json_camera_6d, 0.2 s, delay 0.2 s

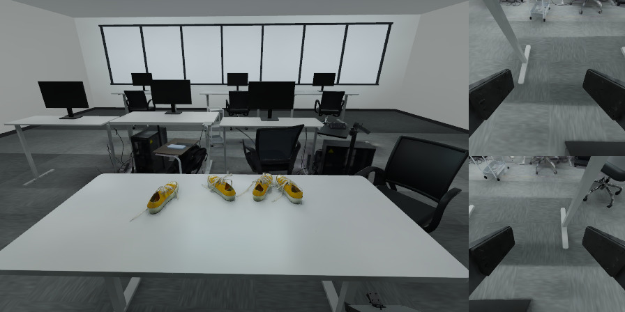R 403 476 700, 1 38 92, 100 -1 -1, 86. L -394 528 680, -2 37 93, 100 1 2, 86. Base. Head 0 23. Camera 629, 0 -93 -38
{"right": {"position": [0.403, 0.476, 0.700], "rotation": [0.000, -0.924, 0.382, 1.000, -0.005, -0.013], "gripper": 0.086}, "left": {"position": [-0.394, 0.528, 0.680], "rotation": [0.006, -0.929, 0.371, 1.000, 0.013, 0.015], "gripper": 0.086}, "base": [0.000, 0.000, 0.000], "head": [0.000, 0.395]}

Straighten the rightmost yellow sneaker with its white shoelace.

{"right": {"position": [0.398, 0.407, 0.653], "rotation": [0.000, -0.854, 0.520, 1.000, -0.003, -0.006], "gripper": 0.086}, "left": {"position": [-0.398, 0.451, 0.657], "rotation": [-0.155, -0.869, 0.469, 0.979, -0.073, 0.188], "gripper": 0.086}, "base": [0.000, 0.000, -0.001], "head": [0.000, 0.395]}
